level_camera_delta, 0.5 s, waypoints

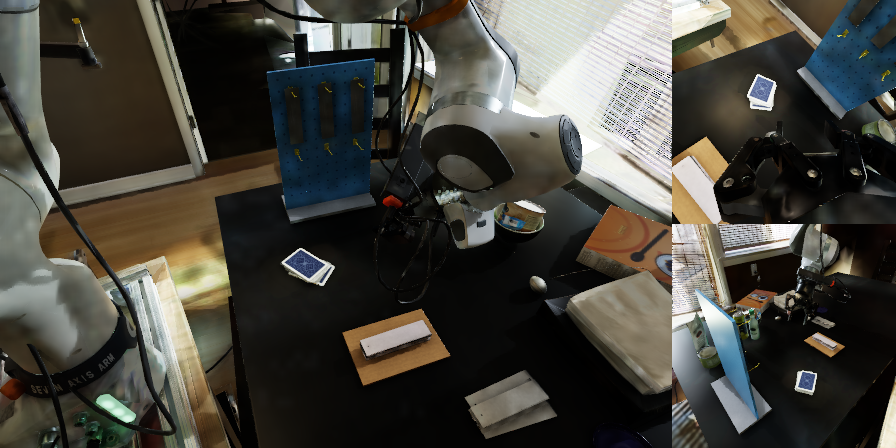R 81 443 537, -51 70 50, 40 -33 86, 62. Camera 626, -2 65 76, 100 2 0

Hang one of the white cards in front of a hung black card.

R494572379473456447499
